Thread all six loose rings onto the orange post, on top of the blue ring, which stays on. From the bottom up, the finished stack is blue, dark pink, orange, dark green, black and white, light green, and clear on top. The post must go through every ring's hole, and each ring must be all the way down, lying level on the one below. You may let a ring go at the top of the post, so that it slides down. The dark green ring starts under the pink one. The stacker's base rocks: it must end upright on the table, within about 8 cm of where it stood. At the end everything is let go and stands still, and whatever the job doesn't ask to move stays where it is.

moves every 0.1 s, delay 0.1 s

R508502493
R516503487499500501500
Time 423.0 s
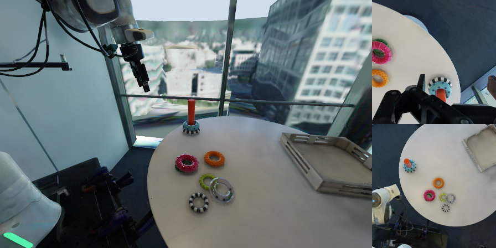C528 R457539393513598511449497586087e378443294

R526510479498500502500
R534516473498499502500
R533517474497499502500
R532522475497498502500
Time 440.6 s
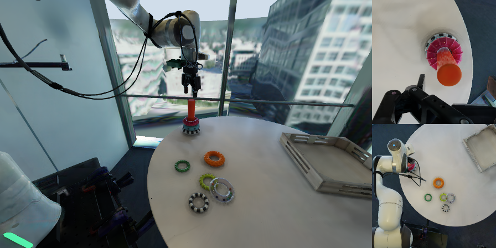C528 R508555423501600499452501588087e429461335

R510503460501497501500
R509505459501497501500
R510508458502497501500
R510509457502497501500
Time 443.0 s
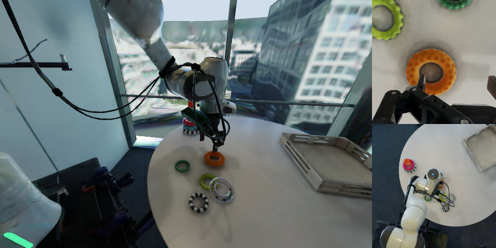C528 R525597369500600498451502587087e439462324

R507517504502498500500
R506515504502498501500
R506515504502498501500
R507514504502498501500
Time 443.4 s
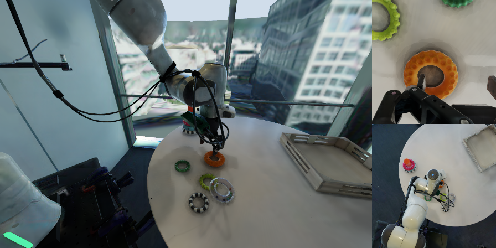C528 R525600369500600498451501587087e441464324

R507513504502497500500
R507513504502497500500
R507511504502497500500
R507509504
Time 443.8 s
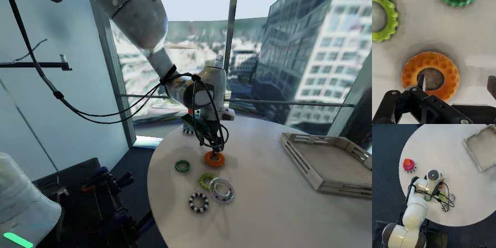C528 R525603369500600499451501587087e442465325

R507507504
R507505504
R507505504
R507505504
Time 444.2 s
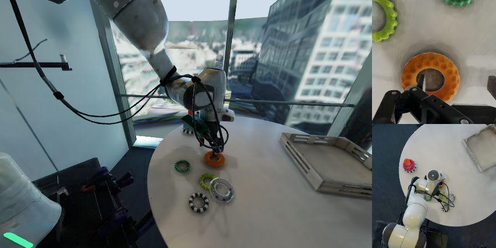C528 R525603369501600499450501587087e442465325

R506505504
R506504504
R504502503
R502501503
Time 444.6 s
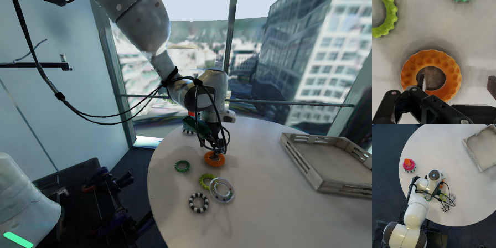C528 R526604369500600500449500586087e443466325

hold
hold
R498499501
R498499500
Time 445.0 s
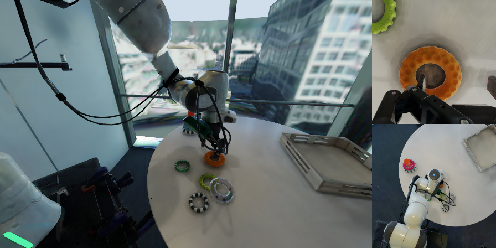C528 R527605370501600500449500586087e444467325

R499499499
R499499499
R499499499
R499499499
R498499499
R498499499
R498499499
R498499499
R498499499
R498499499
R498499499
R498499499499501501460
R499499499499501501460
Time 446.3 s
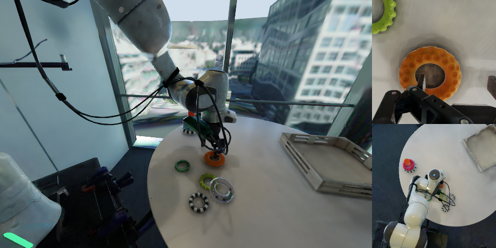C528 R527605370500600500449500586084e444467325

R499499500500501500460
R501498500500501500460
R501498500500501500460
R501498500500501500460
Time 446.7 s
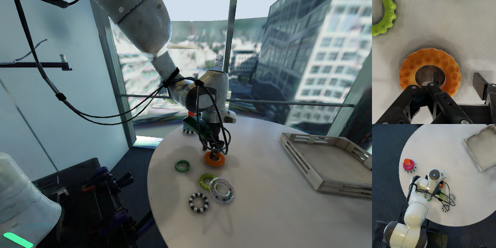C528 R526605370500600500449500586042e444467325

R501499500500501500460
R500499500500501500468
R500500500500500500474
R500500500500500500474
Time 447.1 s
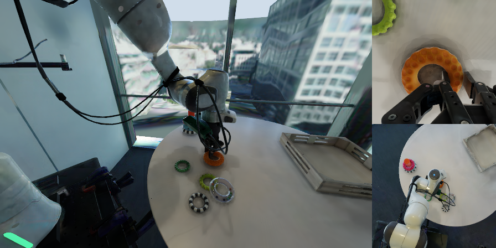C528 R526604370500600500449500586025e443466325

R500500500500500500474
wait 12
R500492501
R500485501
R499470505
R497458509
R493446518
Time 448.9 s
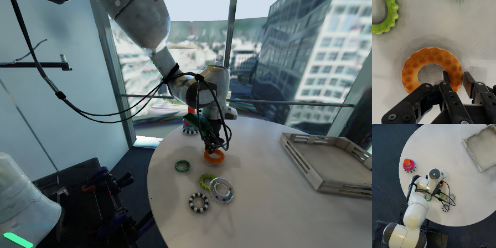C528 R527598370499600500449499586025e441464324

R490438526
R486437534
R484439540
R483445545
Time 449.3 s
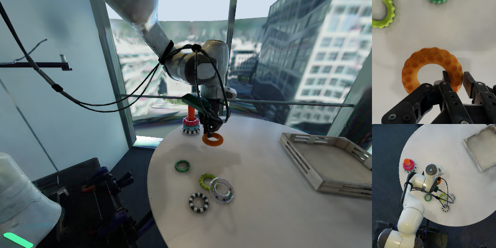C528 R523579379499600501449499586025e434458323

R483450548
R484455551
R485459554
R487468550
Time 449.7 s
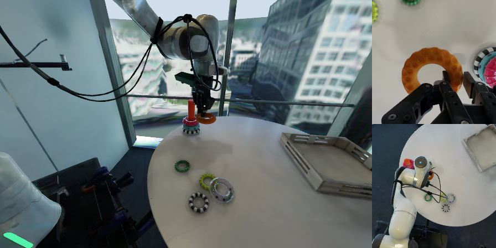C528 R517562395499600502449498586025e428455324

R490475546
R492481543
R498491529
R499496531
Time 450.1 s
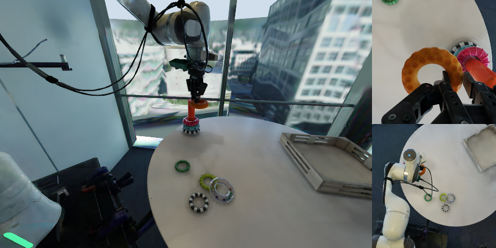C528 R511553408499600502449497586025e426455327

R499499535
R497499542497500498490
R500501535497500498490
R500504534
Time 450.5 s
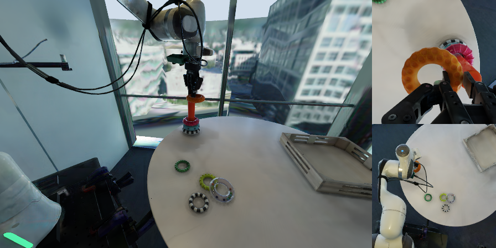C528 R507550417499600502449498586025e426457330

R502506531
R503507529
R503508525
R504509523
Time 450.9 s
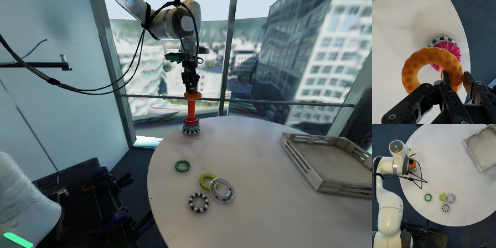C528 R505549424498600501450498586025e427459334

R504509520
R505510518
R505510516
R504510515
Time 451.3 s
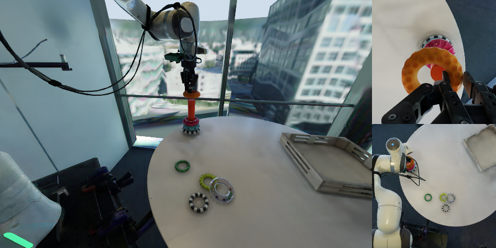C528 R504550428498600501450498586025e428461336

R504510515
R504510515
R504509513
R505509510
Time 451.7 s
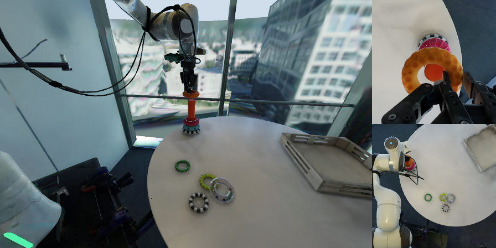C528 R503550431498600501450498586025e429462337

R506509507
R506509506
R506508505
R505508505
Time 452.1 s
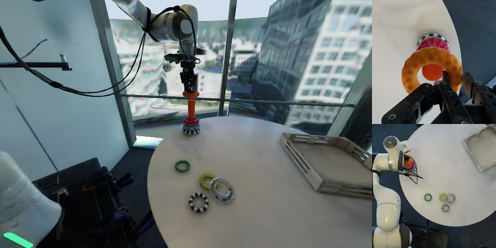C528 R504551432499600500450499586025e429463338

R504505504
R503503502
R502500501
R501498499
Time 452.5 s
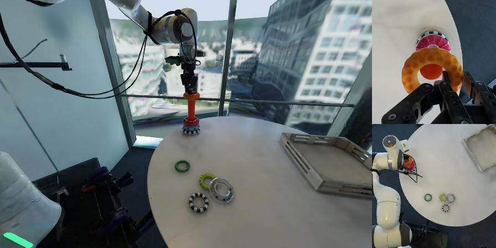C528 R504553433500600500449500586025e430465340

R500498498
R499499498
R499499498
R498500498
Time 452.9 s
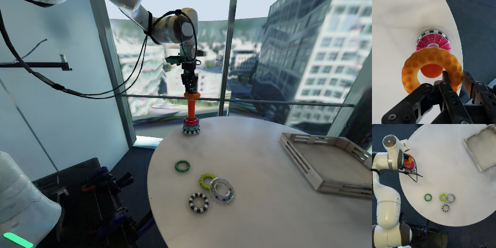C528 R505552433500600500450500586025e430465340

R498499499
R498499499
R499499499
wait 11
R498503498
R496505497
R497508498
R498509499
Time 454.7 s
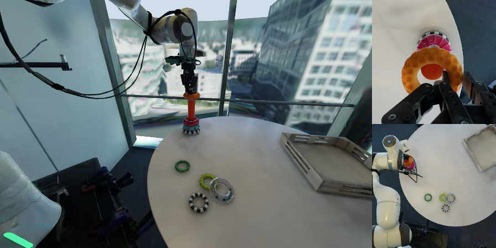C528 R504553432500600499449501586025e430465340

R499507501
R501508502
R502508503
R502507503
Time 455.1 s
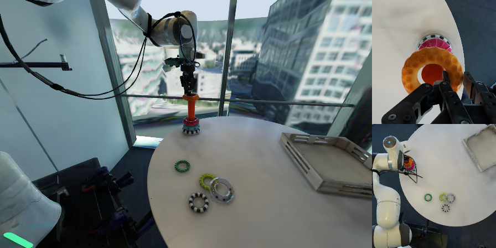C528 R503555431499600498449501586025e430465340

R503506503
R503506504
R503505504
R503504504
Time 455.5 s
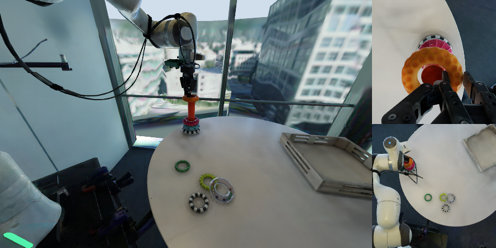C528 R503556431499600498449501586025e430465340

R503503504
R503502504
R503502504
R503502503
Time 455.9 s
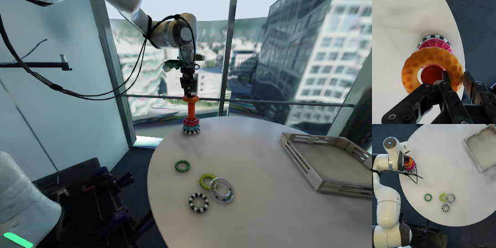C528 R503557432500600499449501586025e430465340

R502501502
hold
hold
hold
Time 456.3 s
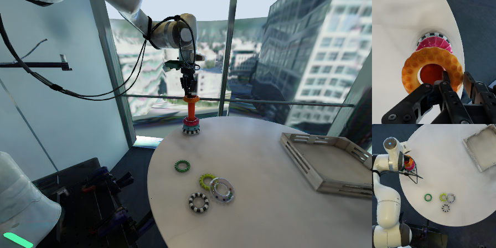C528 R504557432500600499449501586025e430465340

hold
R500500500501500500540
R500500500501500500540
R500500500500500501540
R499500499500500501540
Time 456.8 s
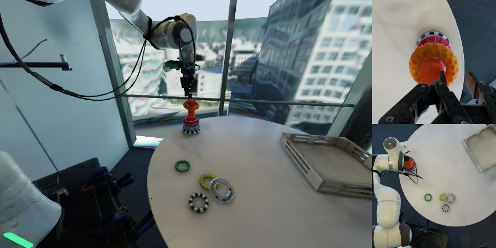C528 R504557432501600500449500586044e430465340

R499500499500500501540
R499500500500500501533
R499500500500500501524
R499500500500500501514
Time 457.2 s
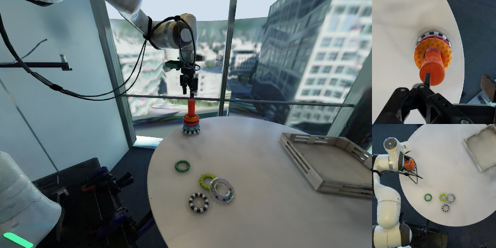C528 R504557432500600500450500586083e430465340

hold
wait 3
R498498490
R497497481
R495501467
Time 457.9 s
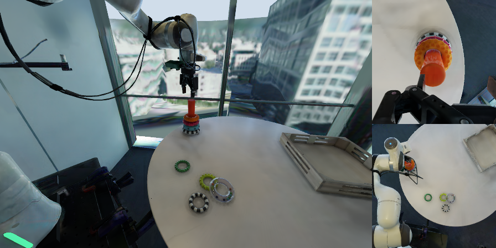C528 R504557431500600500450500587087e430464338

R494504457
R494505459
R493509458
R491512457502498498500
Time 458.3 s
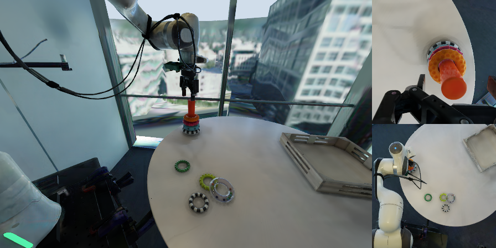C528 R504559419498600499451500587087e427459333

R491515454502498498500
R491517452502498498500
R492517452501498498500
R492517452501498498500
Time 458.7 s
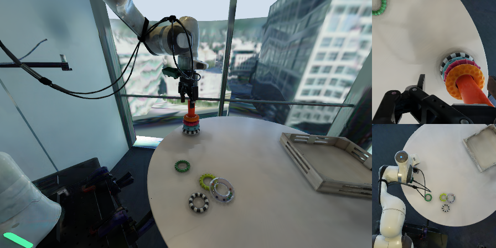C528 R502565406498600498451500587087e424455327

R492517454502498498500
R493518455502498498500
R493518455502498498500
R495511468502498498500
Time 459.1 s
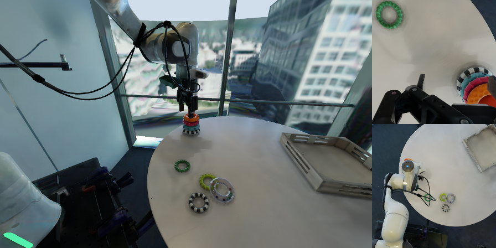C528 R500572392498600498451501587087e422452323

R495511469502498497500
R496512468502498497500
R496516463502498497500
R496519459502498498500
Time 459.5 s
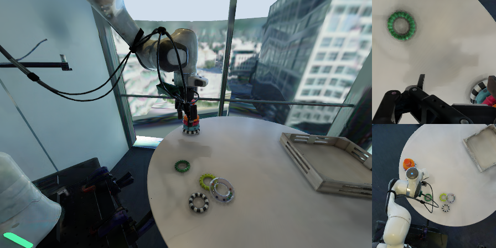C528 R499577382498600498451501587087e420450319

R496521458502498498500
R496521458502498498500
R496522460502498497500
R496523462502498497500
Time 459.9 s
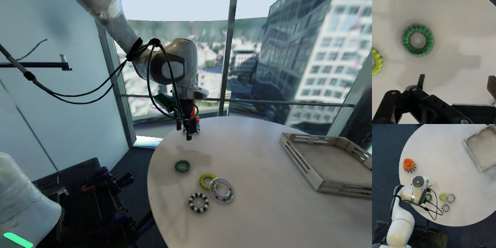C528 R498585369498600498451500587087e420449317

R496524464502498497500
R497527467502498498500
R499527472502497498500
R501525478502497498500
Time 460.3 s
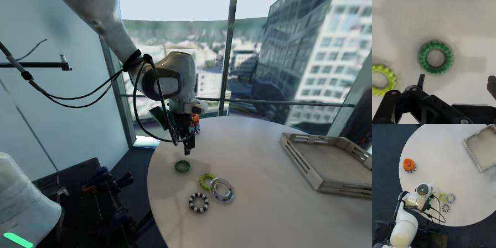C528 R496594358498600499451500587087e421449315

R504525486501498498500
R505523491501498498500
R506521495501498498500
R507518497501498498500
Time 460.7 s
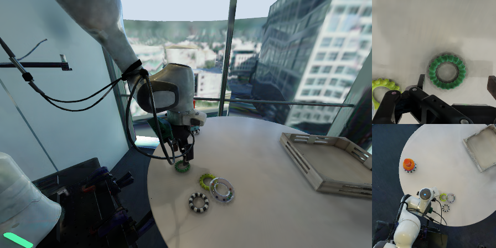C528 R495600353498600499451500587087e424451316

R507515498501498498500
R507513499501498497500
R507512499501498497500
R507511499501497498500
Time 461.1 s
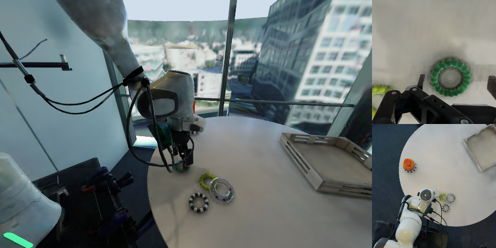C528 R495604353498600499451500587087e427452317

R507510500501497498500
R508510500501498498500
R508507501501498498500
R508505501501498498500
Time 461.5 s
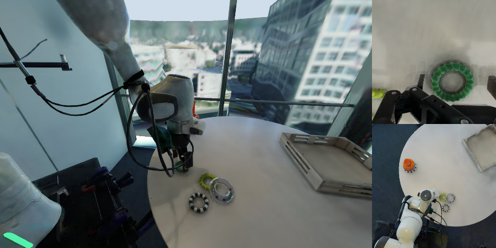C528 R494607352498600499451500587087e428453318

R508503502501498498500
R509502502501498498500
R509502502501498498500
R509502502501498498500
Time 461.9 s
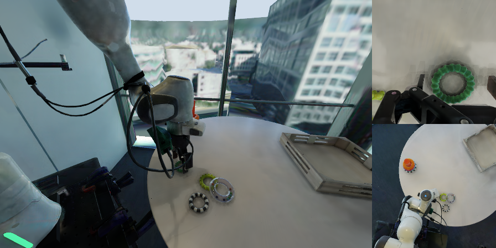C528 R494607352498600499451500587087e429454318

R508502501
R506502501
R504501501
R503501501
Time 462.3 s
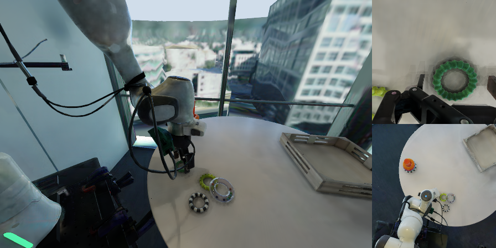C528 R496607352500600500449500586087e429454318

R501500501
hold
hold
hold
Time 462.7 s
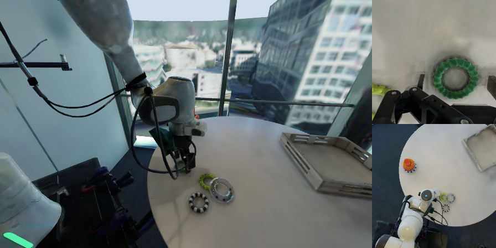C528 R497607353500600500449500586087e430454318

R499499500500500500460
R499499500500500500460
R499499500500500500460
R499499500500500500460
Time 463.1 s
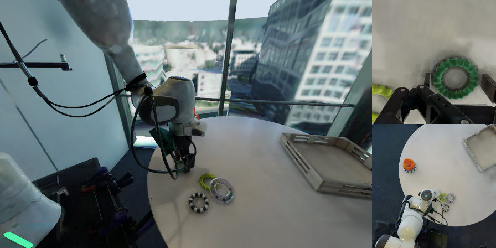C528 R497607353500600500449500586063e430454318

R499500500500500500460
R499500500500500500460
R499493501500500500460
R499485501
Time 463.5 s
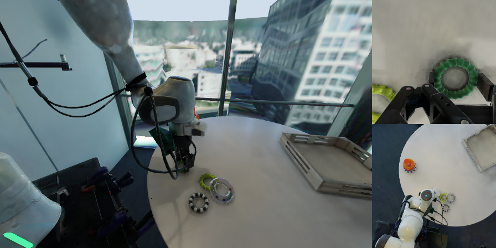C528 R497607353500600500449500586063e429454318

R500471506
R500457511
R500443521
R500435530498500502490
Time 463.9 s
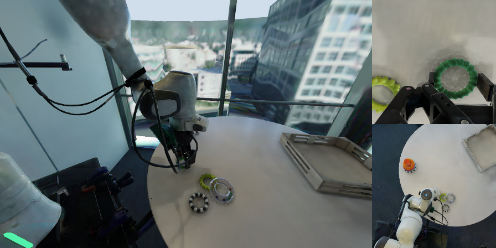C528 R499600355500600500449500586063e426452317

R500434540497501503490
R501436545496502503490
R503442548495502503490
R505448549495503504490
